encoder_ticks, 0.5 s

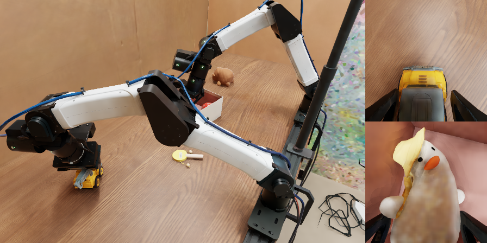R joints 34 125 96 -43 -4 30, 405 30 58, 21 22 -95, 11 -97 -20, 76. L joints 29 149 136 -75 27 83, 480 430 57, 25 -39 -89, -82 -58 3, 58. Camera -2 675 541, 44 -68 -58, -84 -54 0
2430,3471,3138,1557,2008,2387,76,2380,3747,3600,1196,2359,2993,58

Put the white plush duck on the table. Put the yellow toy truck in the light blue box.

2436,3474,3130,1552,2018,2391,21,2381,3740,3613,1189,2355,2987,0
